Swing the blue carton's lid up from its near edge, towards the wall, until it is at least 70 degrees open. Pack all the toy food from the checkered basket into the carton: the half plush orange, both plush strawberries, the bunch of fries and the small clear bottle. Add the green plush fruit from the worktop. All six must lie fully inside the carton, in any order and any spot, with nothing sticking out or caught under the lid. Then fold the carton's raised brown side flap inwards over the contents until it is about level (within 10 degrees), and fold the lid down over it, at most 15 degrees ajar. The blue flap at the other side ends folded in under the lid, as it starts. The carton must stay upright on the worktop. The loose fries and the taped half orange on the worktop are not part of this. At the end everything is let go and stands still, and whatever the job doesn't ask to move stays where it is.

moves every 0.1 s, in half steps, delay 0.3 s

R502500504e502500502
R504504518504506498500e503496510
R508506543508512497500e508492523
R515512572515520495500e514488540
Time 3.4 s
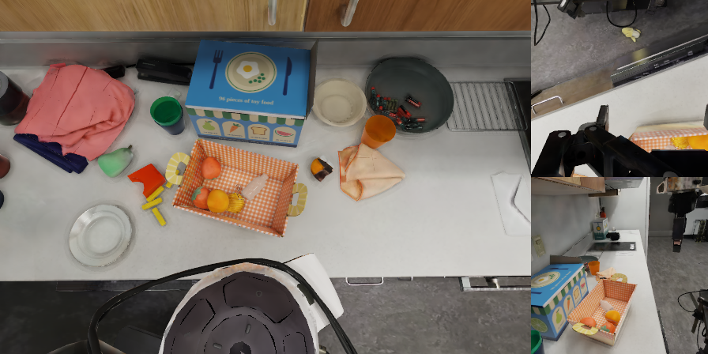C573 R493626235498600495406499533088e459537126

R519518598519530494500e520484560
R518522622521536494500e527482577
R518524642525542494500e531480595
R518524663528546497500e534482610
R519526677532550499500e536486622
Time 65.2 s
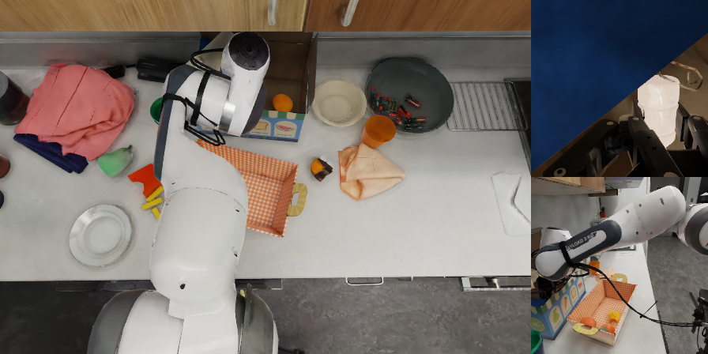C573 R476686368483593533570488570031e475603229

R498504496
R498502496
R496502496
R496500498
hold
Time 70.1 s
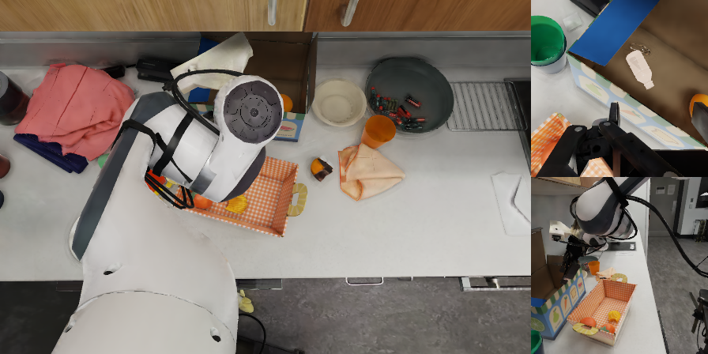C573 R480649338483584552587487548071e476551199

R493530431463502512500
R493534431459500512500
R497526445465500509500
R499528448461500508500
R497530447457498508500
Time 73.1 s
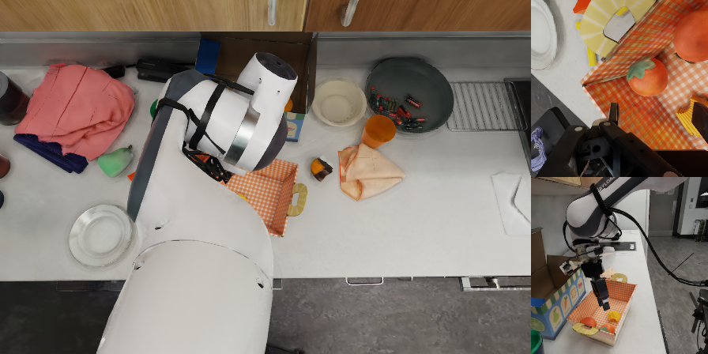C573 R467670298460587472574549546071e480560209

R500496496
R501498494
R499498494
R499498494
R499498494
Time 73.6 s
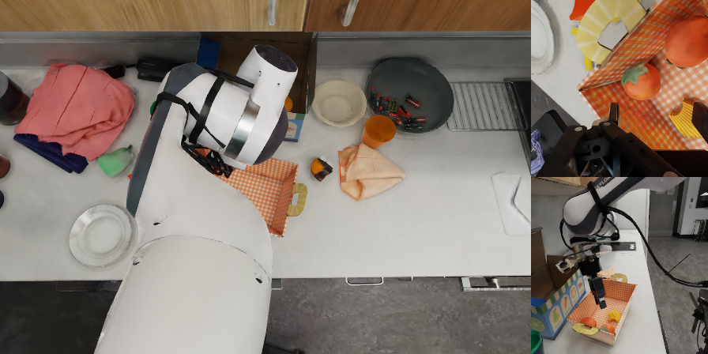C573 R467669301460588473575548546071e480561209

R499498494
R499498494
R499498494
R499498494
R501498494
R500498496
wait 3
R502502504
R502502504
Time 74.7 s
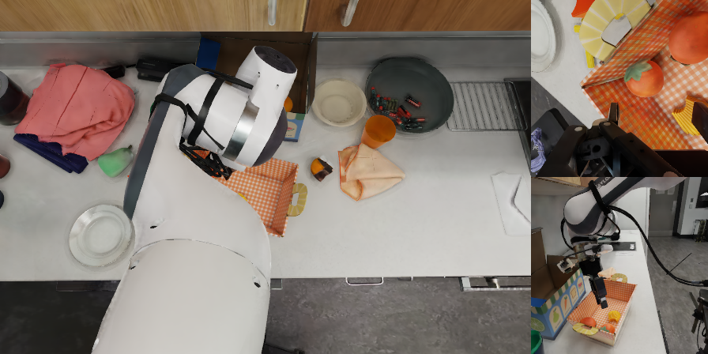C573 R467669299460588472575548546071e480560209

R488528499500500502500
R473554491498502502500
R471556489
R463570486
R461572488
R463568492
R464560495
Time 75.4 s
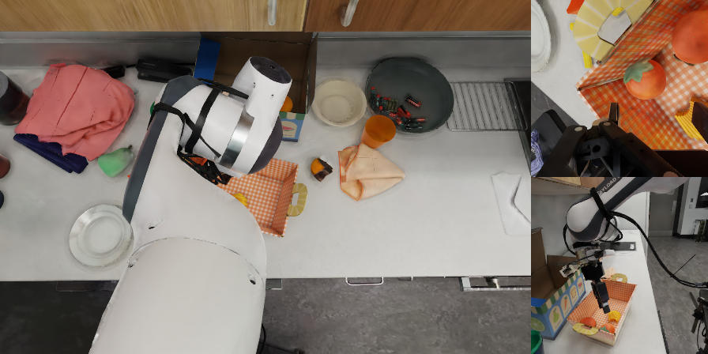C573 R465674297461588472575548545071e479560209

R466550497499502506500
R470542501499502506500
R472534503499502506500
R473530505499504506500
R475528508501504506500
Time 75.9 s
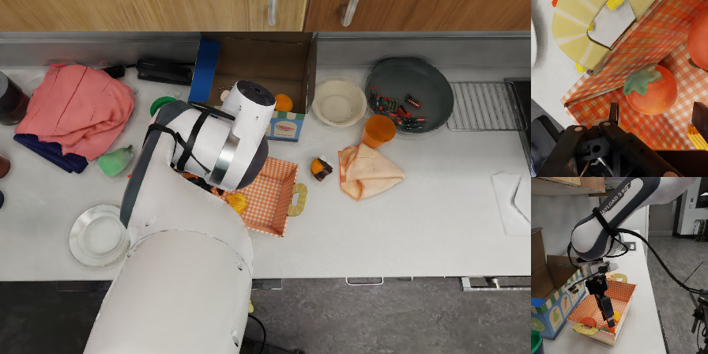C573 R461684293463588471576547545071e478562210

R475526508501504508500
R475524508501504508500
R475520508499504508500
R475520508499504508500
R477516510499504508500
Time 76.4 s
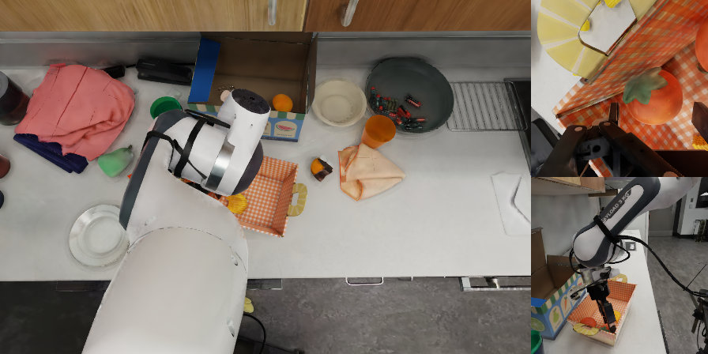C573 R460688292463588471576546545071e477563211

R479514510501504508500
R479512512501504508500
R479510512501504508500
R481508512499504508460
R481504512499504508460
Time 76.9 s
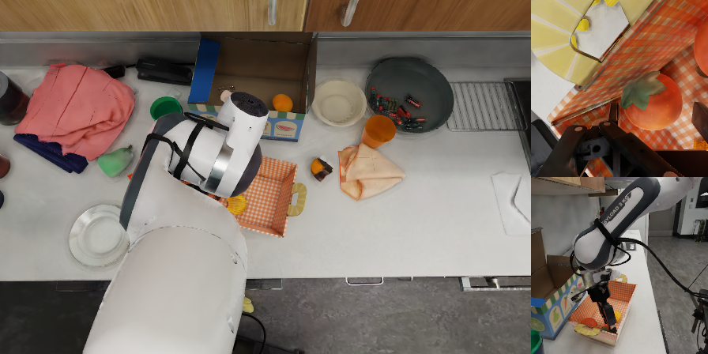C573 R459690292463588471576547545071e477563211

R487506513499502506460
R493504511500500504460
R493504511502500504460
R495504514502500504460
R495504512502500504460
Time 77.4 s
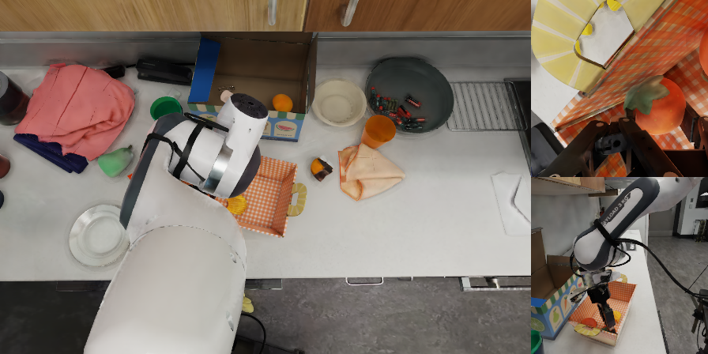C573 R458690292462588471576548544044e477563212

R495504512
R495502512
R497502512
R497502508
R500502504
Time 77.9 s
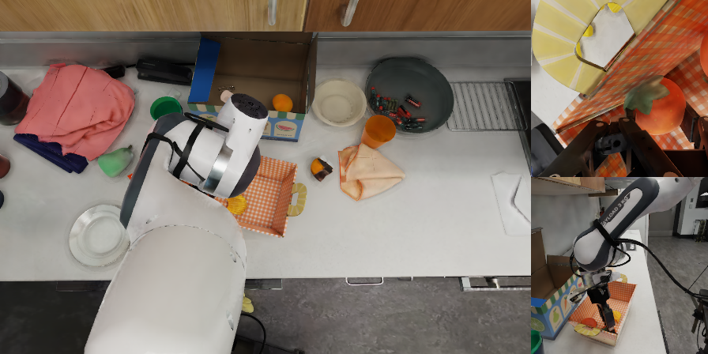C573 R457690292461588471576548544044e477563212

hold
hold
hold
hold
hold
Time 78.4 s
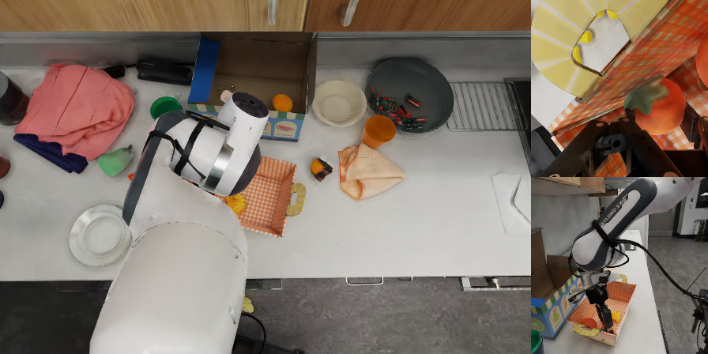C573 R457690294460587472575549545044e478564213

hold
R508484503
R513468507
R528442519502504498490
R539418530508508497490
R548404541519516492490
R550394543527524487490
R552392547536528483490
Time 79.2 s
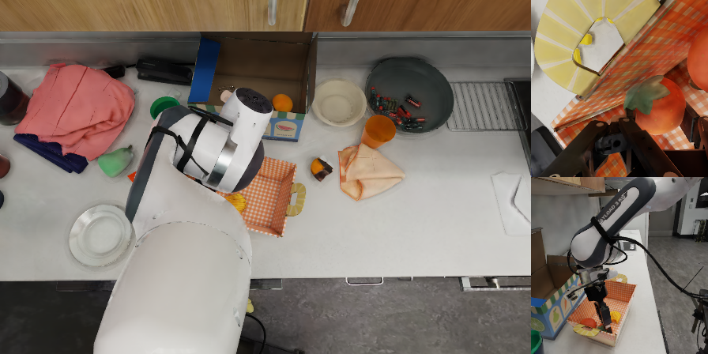C573 R459688296459587473575548545044e478564212

R550396545538532480490
R550400541540534480490
R550404539540534482490
R552406541542534482490
R552406543542534482490
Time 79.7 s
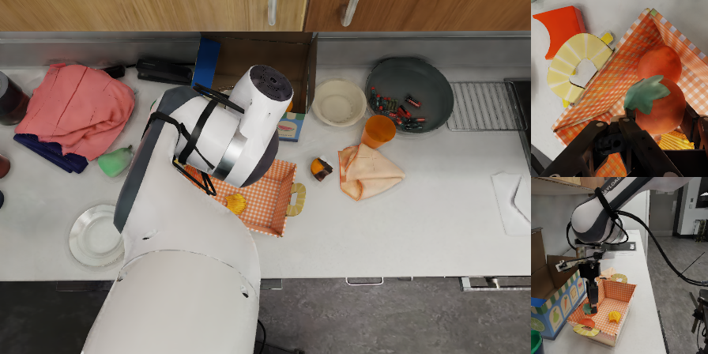C573 R468671310463593497583535544044e478557205

R554406549542534484490
R551406553542532486490
R547416555539528488490
R541426554537526490490
R533436549533522493490
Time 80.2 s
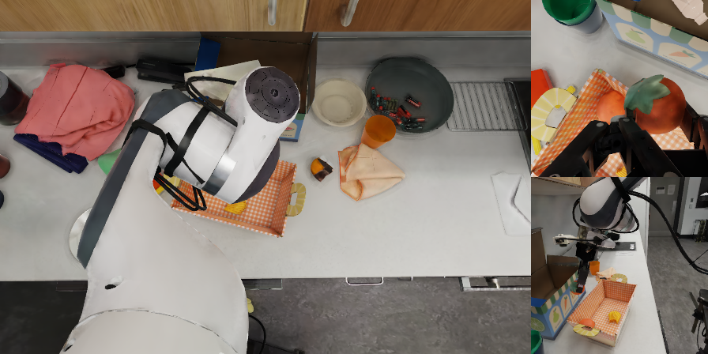C573 R478656324474592530593515534044e476550198

R531452555529520495490
R530464565527518495490
R533474579527516495490
R522484566520512496490
R519502574517508496490
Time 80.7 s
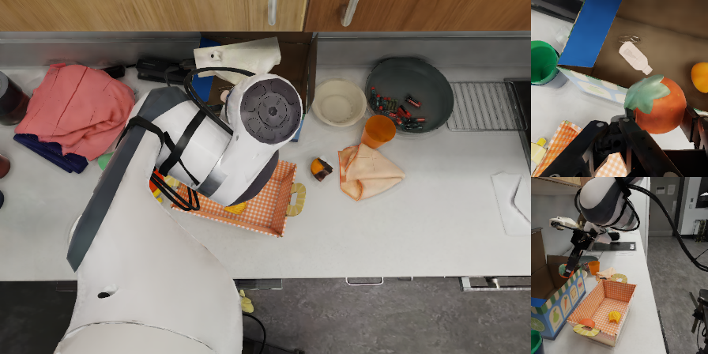C573 R487644337485583554598503522044e476550198

R520514582517508496490
R523520593517508496490
R516516580514506497490
R514526580510504497490
R512532580508504497490
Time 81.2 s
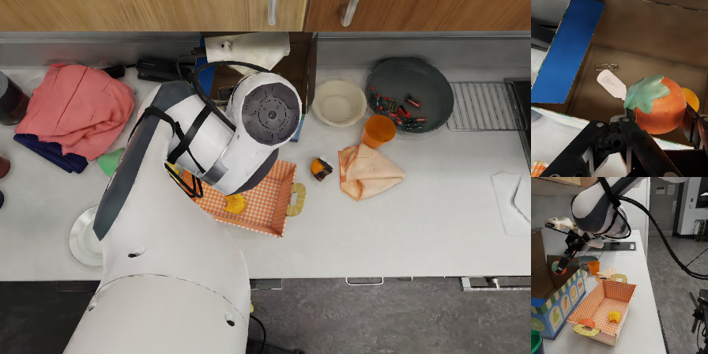C573 R491646347490578562599500516044e477555203

R514538586506504497490
R511528571507504495490
R509536571503502494490
R507544569499502492490
R507552571495500491490
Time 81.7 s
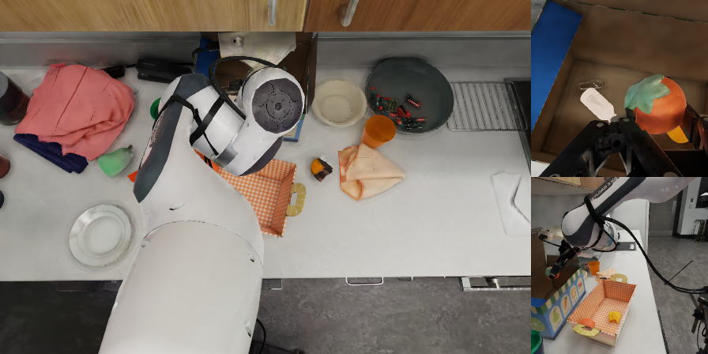C573 R495654359492576564599500513044e479566213

R504538561495500491490
R503546555493498489490
R499552548489496489490
R500554544487496487490
R499532536491498489490
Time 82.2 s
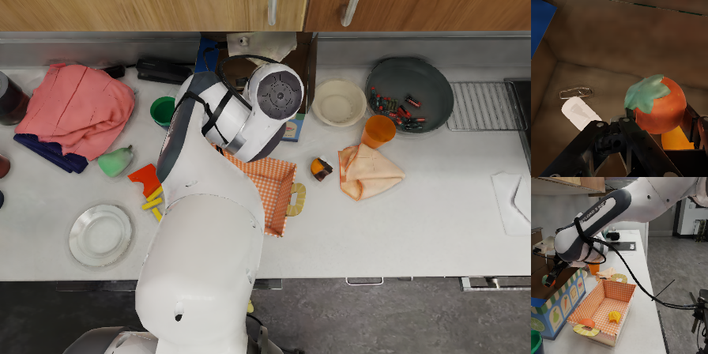C573 R497667369493578562599498513044e479581222

R497526530493498487490
R494522522493496487490
R494518516493496487490
R495514514493496487490
R495510514495498487490
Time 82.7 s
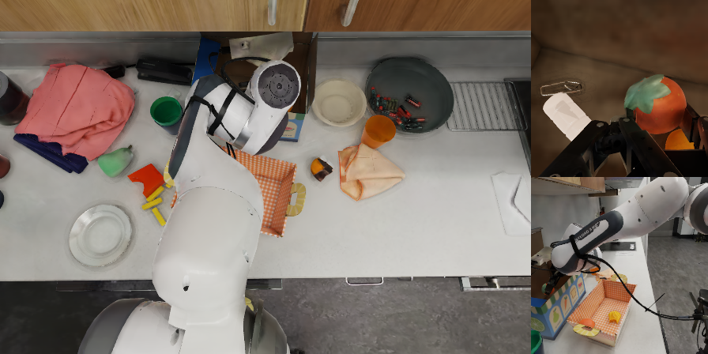C573 R498678372493582557599497516044e478592227

R495502512495500489490
R495498512497500490490
R495498510497498490490
R495498510495498489490
R495500508495498489490
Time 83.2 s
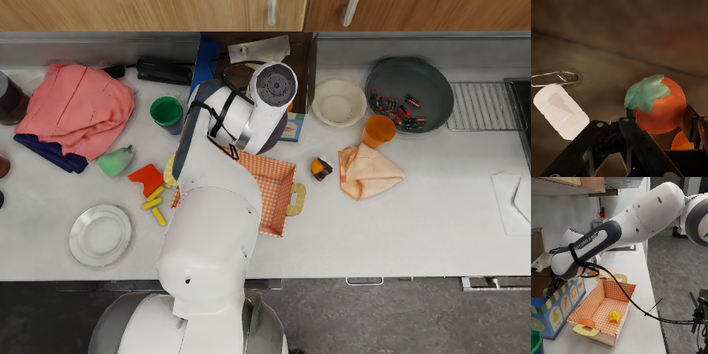C573 R498684372494584554598495519044e477597228

R495496510497500490490
R495490510497500490490
R493486509499500490490
R495482510499500490490
R495482510499502492490
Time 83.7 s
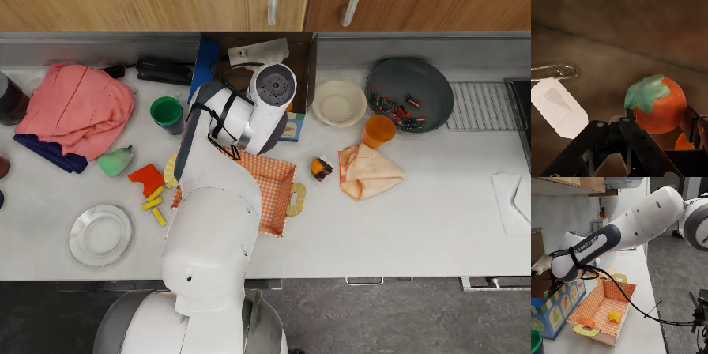C573 R498687372494585552598494520044e477600229

R495482510499502492490
R495484508499502494490
R495490506
R500496502
hold
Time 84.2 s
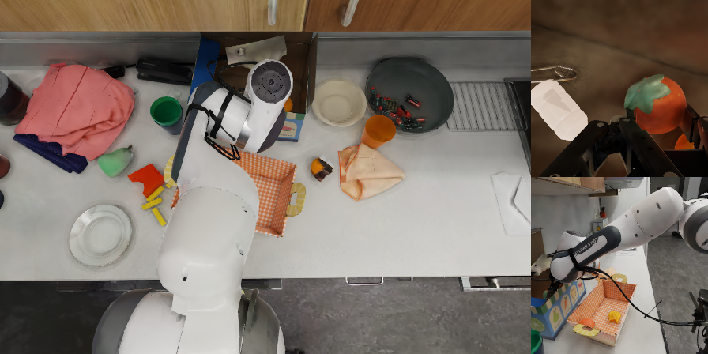C573 R497686373497586552598491520044e477600229

R504504498
R504502498
hold
hold
hold
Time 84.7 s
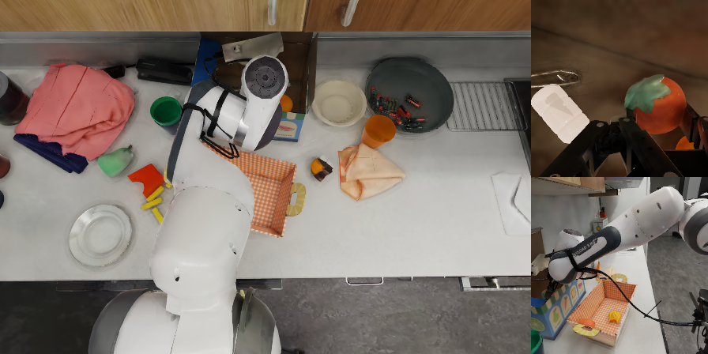C573 R497685374498586551598490520044e475600229

hold
hold
hold
hold
hold
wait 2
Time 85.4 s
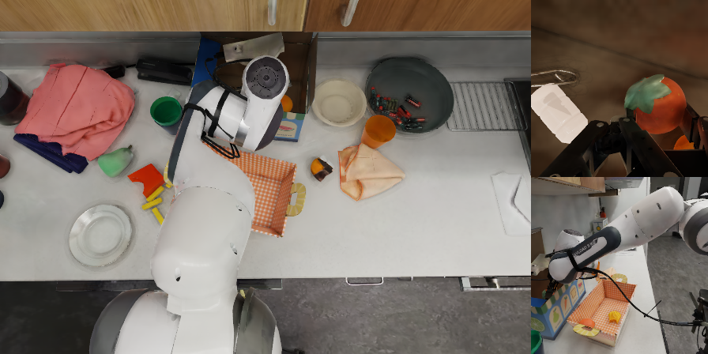C573 R497685374499586551598490520044e476601229

R496500500500498500514
R496500500500498500511
R498500500500498500511
hold
hold
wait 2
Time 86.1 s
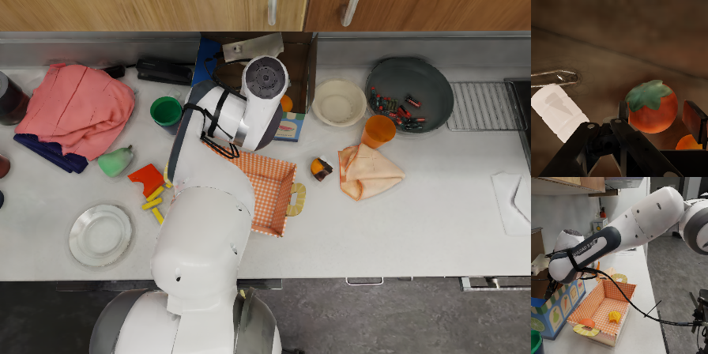C573 R497685374498586551598490520055e476601229

hold
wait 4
R500498498
R501480490
R500462482502502502500
R502424484511506507500
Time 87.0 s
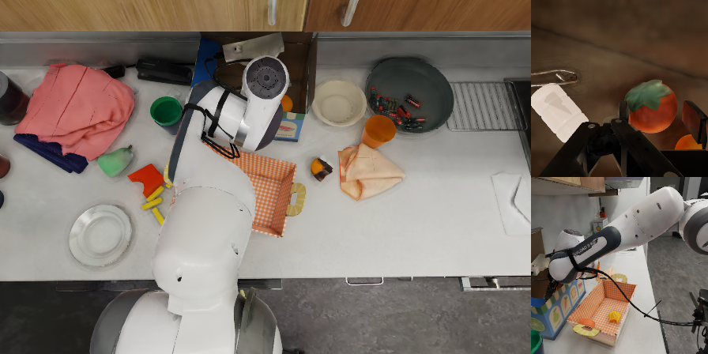C573 R497685374498586551597490520055e476600229

R500392484519512514500
R494368463525510512500
R486358438525506510500
R475366405518492500500
R468378376509482489500
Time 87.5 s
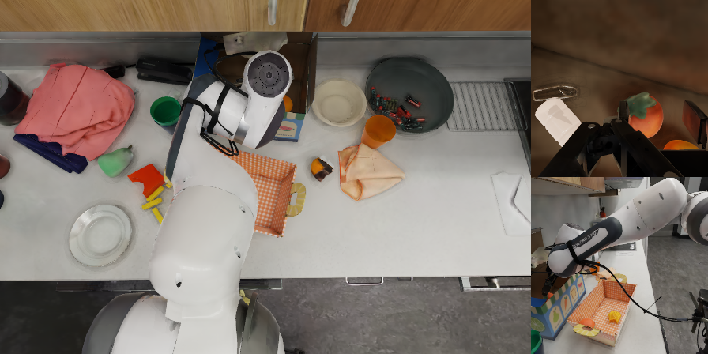C573 R498674375498582558598491517055e477594227

R463402360502472478500
R464424354497468474500
R467452358495464469521
R473474365493464467521
R478496375493464465519
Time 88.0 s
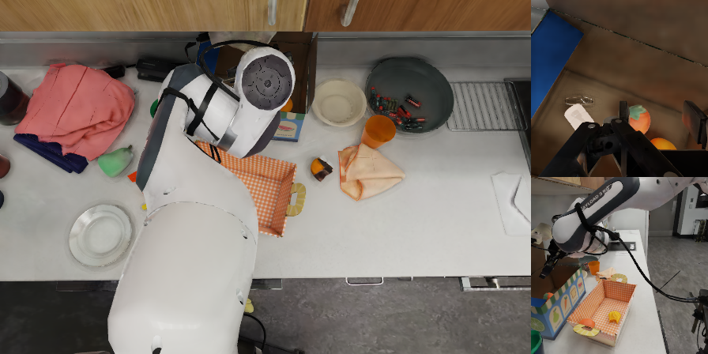C573 R493649366495574566595483527055e478570216

R479510381493464465506
R481522390495462465500
R480528394495462467500
R482532396497462468500
R484534398497462468500
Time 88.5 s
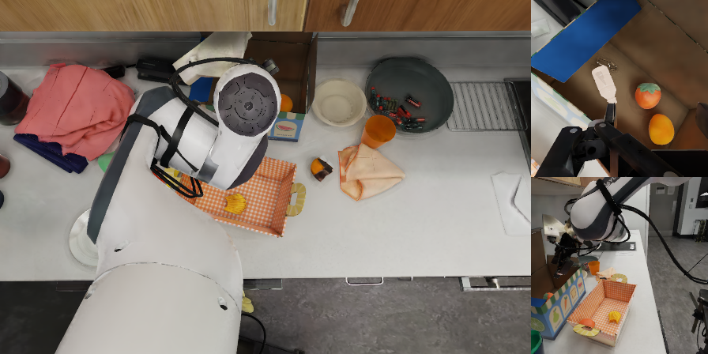C573 R486644348493578562579466551076e477554203

R484534400497460468500
R483536402499460470500
R483536404499460470500
R485536404499460470500
R485538406499458470500
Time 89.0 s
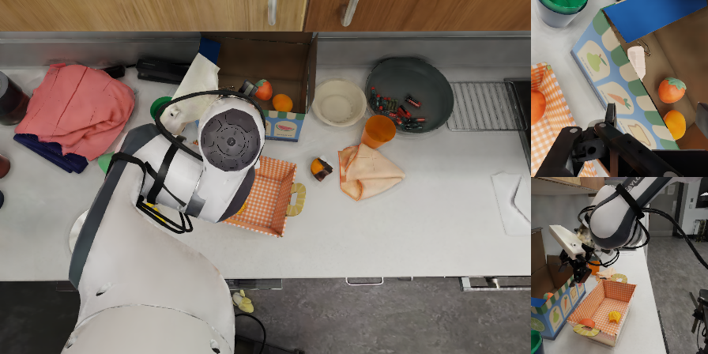C573 R479650335491581558553455572076e477549197

R485538406501458472500
R487538408501458472500
R489538410503458472500
R488540412503458472500
R488538416502462474500
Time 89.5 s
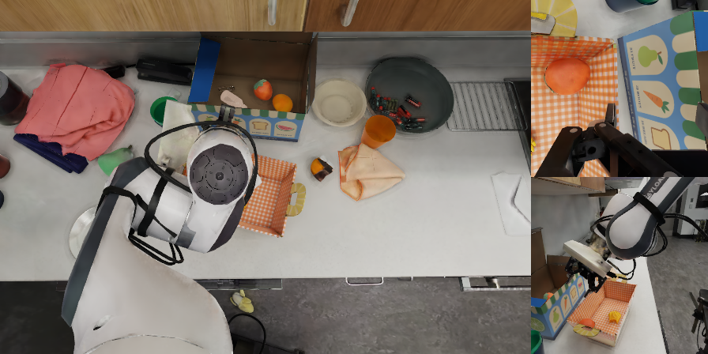C573 R473658323487583555520448583076e480547193

R497530429502474480500
R500526438502478482500
R501522444502480484500
R503520448502482484500
R505518450501486486500
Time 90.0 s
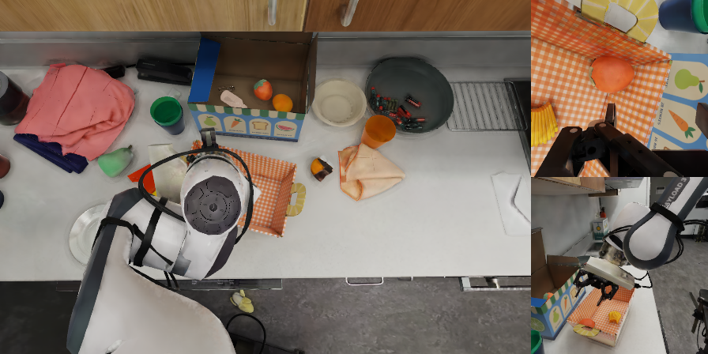C573 R467664313483584552489446584076e483546190

R508518455501490488500
R508516459501492490500
R510516459501492490500
R510516461501492490500
R510516461501494492500
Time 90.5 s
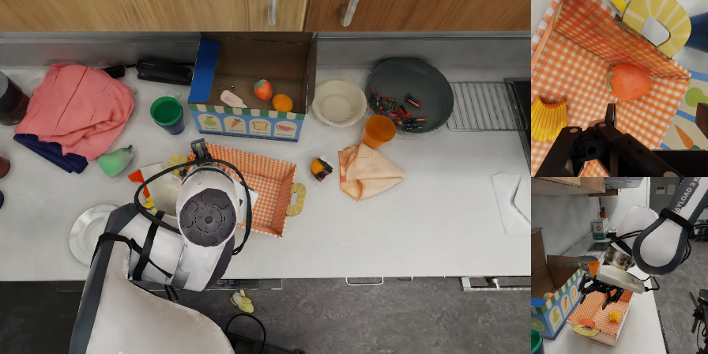C573 R464667308482585550474447581076e484546189

R511512467501498494500
R515510471
R516508475
R516508475
R516508475
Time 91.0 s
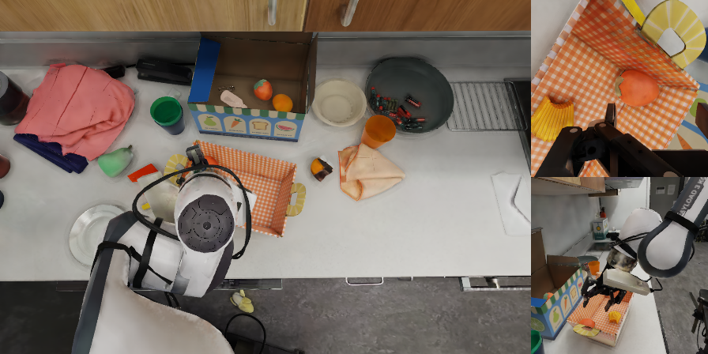C573 R463668306481585549467448578076e485546188

R516508475
R514506477
R510502483
R505496490
R502494496
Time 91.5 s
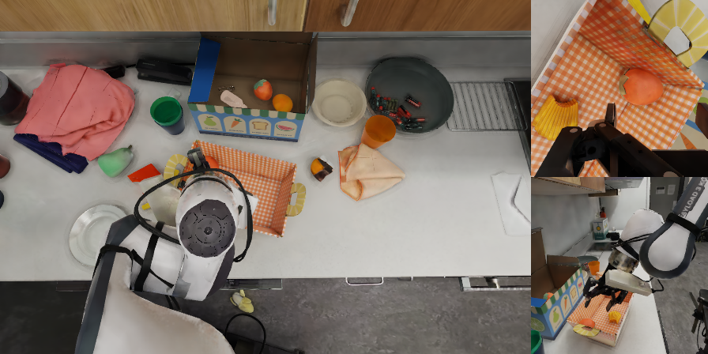C573 R464669304482585549467448578076e485545188

R500494500
hold
hold
hold
hold
